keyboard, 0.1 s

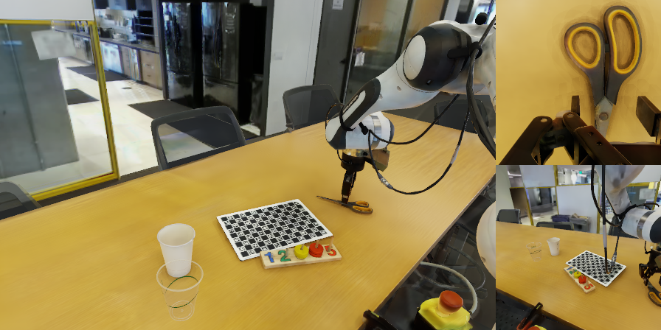R 365 558 962, 2 100 2, -42 2 -91, 60. Camera 593, 2 42 91, 100 -4 0

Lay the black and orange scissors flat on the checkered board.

> f3
